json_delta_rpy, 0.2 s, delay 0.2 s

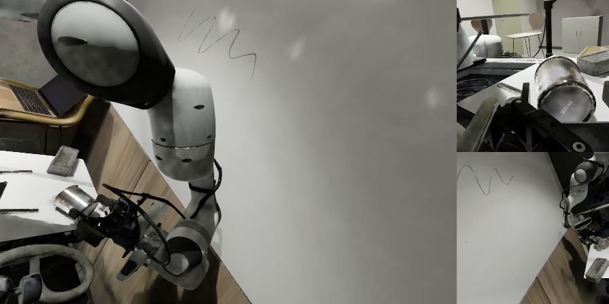R 362 -76 93, -52 85 -1, 85 52 -4, 77. Camera 151 -461 509, 84 49 -25, 54 -65 54

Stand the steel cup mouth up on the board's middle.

{"arm": {"position": {"x": -0.9, "y": 2.1, "z": -0.3}, "rotation": {"roll": -9.4, "pitch": -5.4, "yaw": 1.0}}}
